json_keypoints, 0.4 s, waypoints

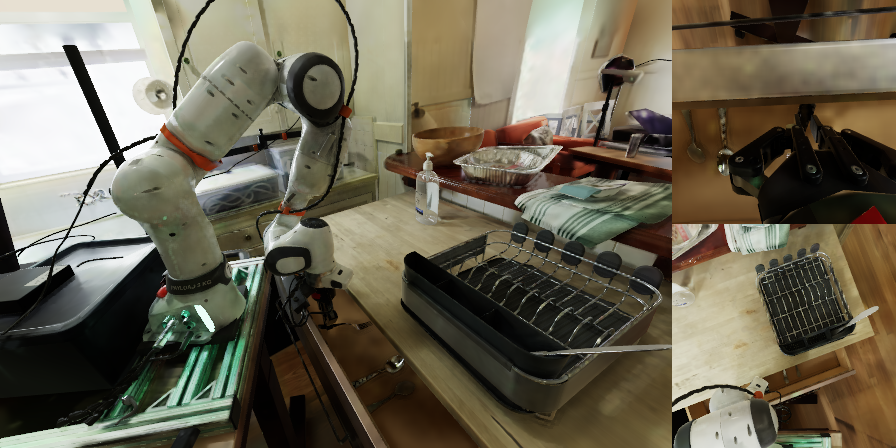R 258 85 -134, -2 0 -100, -27 96 1, 20. Camera 282 -537 497, 6 90 -44, 99 -11 -11
{"arm": {"points": [261.1, 84.8, -14.4, 263.6, 65.6, -134.5, 252.9, 103.7, -134.3]}}

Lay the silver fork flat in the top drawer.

{"arm": {"points": [264.7, 82.9, -40.9, 268.4, 73.5, -160.9, 261.7, 92.4, -160.9]}}
